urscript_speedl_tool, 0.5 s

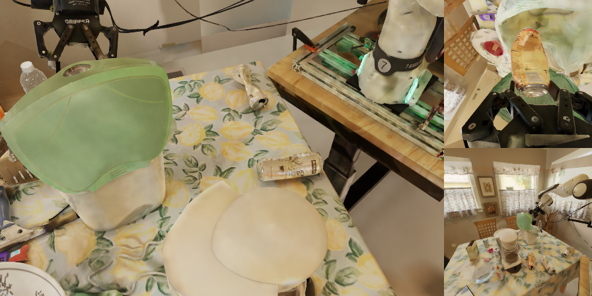R -256 470 538, 2 67 -74, 91 29 30, 66. Camera 823, 0 78 63, 100 0 0

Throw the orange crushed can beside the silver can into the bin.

speedl(in_tool([0.109, 0.008, 0.156, -0.20, 0.17, 0.17]), a=5)
rq_move(67)
